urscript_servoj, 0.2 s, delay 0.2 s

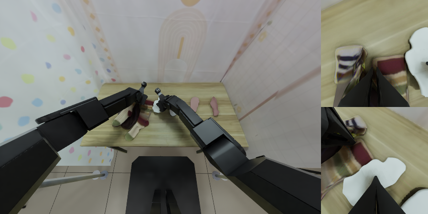R joints -23 0 33 -60 -10 14 43, 591 30 26, 43 41 -81, 68 -74 -2, 0. L joints 39 -23 -68 62 54 12 -45, 622 151 22, 35 -16 -92, -41 -91 0, 8. Torso joints 20. Base. Camera 220 23 629, 50 0 -87, 1 -100 0
servoj([-0.3971, -0.0020, 0.5719, -1.0392, -0.1812, 0.2462, 0.7474]) # right
rq_move(255) # right
servoj([0.6858, -0.4100, -1.1803, 1.0774, 0.9494, 0.2062, -0.7860]) # left
rq_move(234) # left
set_torso([0.020])
set_base([0.000, 0.000, 0.0000])

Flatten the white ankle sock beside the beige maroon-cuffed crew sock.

servoj([-0.3971, -0.0020, 0.5719, -1.0375, -0.1807, 0.2462, 0.7474]) # right
servoj([0.7041, -0.4100, -1.1803, 1.0294, 0.9594, 0.1700, -0.7838]) # left
rq_move(200) # left
set_base([0.000, 0.000, 0.0001])
